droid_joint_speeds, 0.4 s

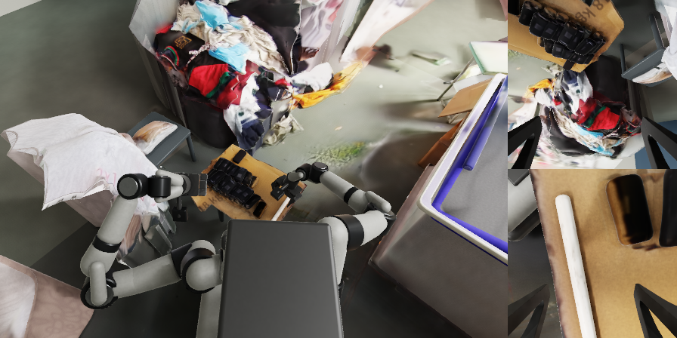R joints -42 43 -57 -93 -16 -17 -75, 395 -80 70, -27 26 -93, 64 77 3, 78. L joints 52 83 117 -136 26 -66 -91, 272 246 371, 56 -2 -83, 0 100 -3, 90. Camera -198 22 1186, 55 2 -83, 6 -100 2

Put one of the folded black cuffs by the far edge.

[0.02, 0.26, -0.10, -0.49, 0.34, 0.80, 0.40, 0.00, 0.00, 0.00, 0.00, 0.00, 0.00, 0.00, 0.00, 0.01]
